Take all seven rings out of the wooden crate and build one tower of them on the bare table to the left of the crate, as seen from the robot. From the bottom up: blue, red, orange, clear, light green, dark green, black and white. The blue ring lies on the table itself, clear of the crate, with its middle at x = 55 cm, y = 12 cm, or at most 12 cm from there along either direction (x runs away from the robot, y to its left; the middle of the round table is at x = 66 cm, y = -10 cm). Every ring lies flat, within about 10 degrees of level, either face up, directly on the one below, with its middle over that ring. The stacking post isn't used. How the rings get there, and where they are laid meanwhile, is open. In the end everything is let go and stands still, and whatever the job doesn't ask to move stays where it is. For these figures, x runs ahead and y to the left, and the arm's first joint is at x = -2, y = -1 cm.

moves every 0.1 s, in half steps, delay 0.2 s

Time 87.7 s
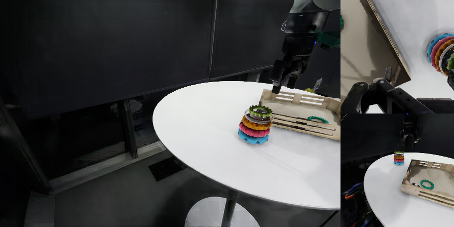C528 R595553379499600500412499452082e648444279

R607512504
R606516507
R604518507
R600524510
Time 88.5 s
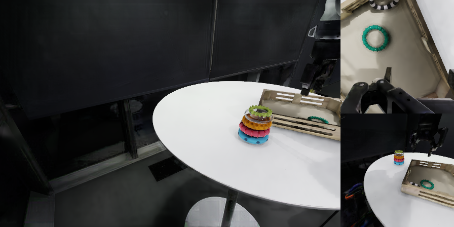C528 R624559385500600499412499452082e652443280

R578556512
R557546509
R540546504
R525542501
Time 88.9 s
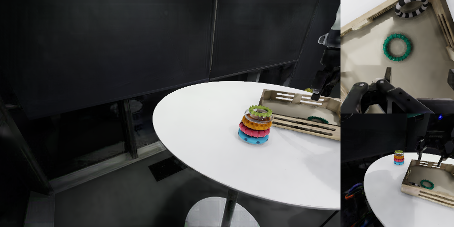C528 R636566388501600499413500452082e653444283

R518542498
R516538499
R514532497
R512528498
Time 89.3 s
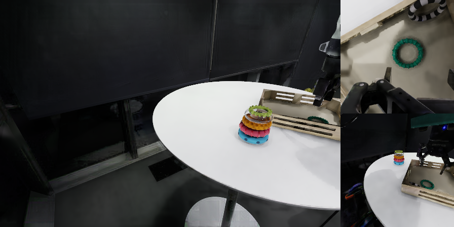C528 R640572389502600499413501451082e652445286

R511524496
R509522496
R509520496
R509520496
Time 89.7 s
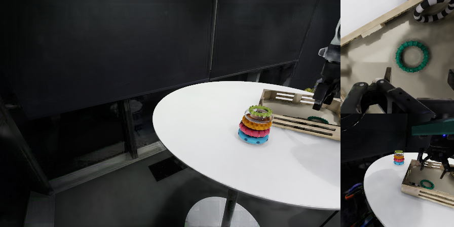C528 R641576389502600499413501451082e651446289

R507514494
R505510493
R503504493
R503502493
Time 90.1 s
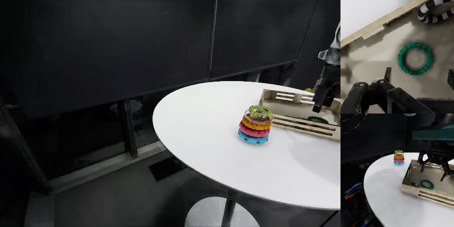C528 R642578390502600499413501451082e651447290

R503502493
R503502493
R501500494
R497498495
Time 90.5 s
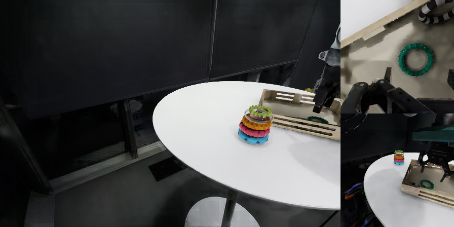C528 R643578389501600499413500451082e651447290

R495496495
R495496497
R497494496
R500496498
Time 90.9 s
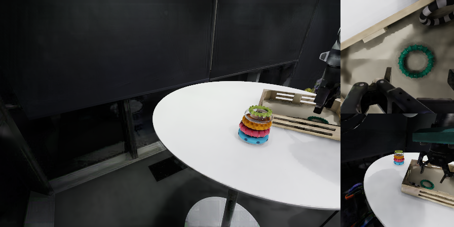C528 R642579389500600499413500450082e651447290

hold
hold
hold
hold
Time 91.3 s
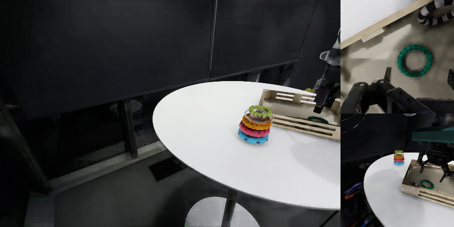C528 R642578389500600499413500450082e652447290

hold
R500524500
R500546500
R500562500
R503572504
R504560507
R502546510
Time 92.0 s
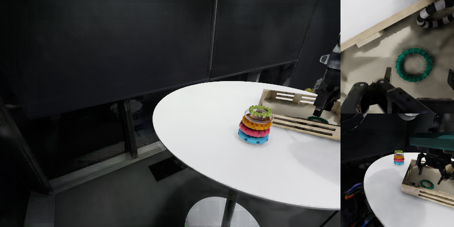C528 R642584387499600500413499451082e651447292

R502528510
R500516510
R500508510
R500508510
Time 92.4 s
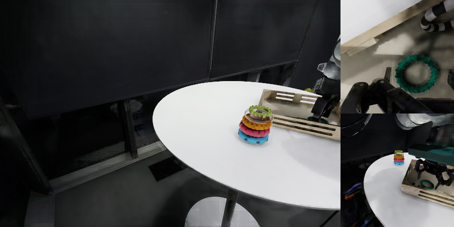C528 R642588387500600499413499451082e650449295

R500508510
R500508510
R500508510500500500493
R500506508500500500493
R501504506500500500488
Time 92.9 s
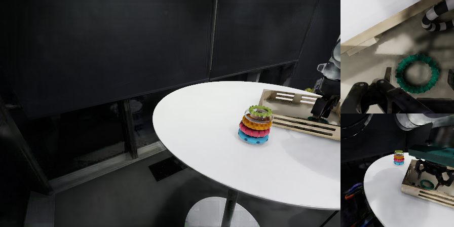C528 R642589388500600499413500450080e649449295

R501500504500500500494
R500498502500500500460
R500496500500500500460
R500498498500500500460
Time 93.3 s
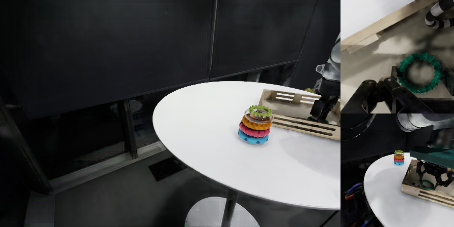C528 R643590389500600499413500450065e649450297

R499498496500500500460
R499498496500500500460
R499498496500500500460
R499484496
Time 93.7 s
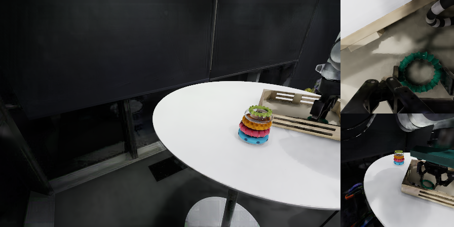C528 R642590389500600500413500450063e649450296

R499470496
R484442491
R469418486
R444390475
R421370465
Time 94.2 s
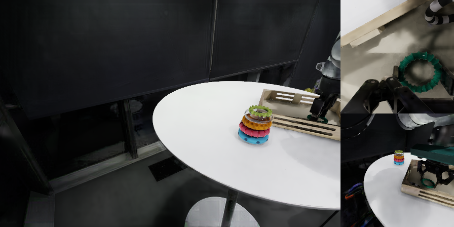C528 R641586390499600500413499450063e650448293

R406362458
R399362456
R398370454499504494490
R400378453499504494490
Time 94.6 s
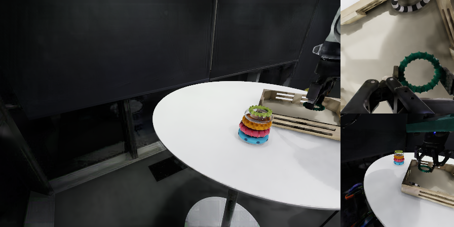C528 R627568387497600500414498449063e652445284

R400386453498504492490
R399390456498504492490
R393398457498506492490
R389406458498506492490
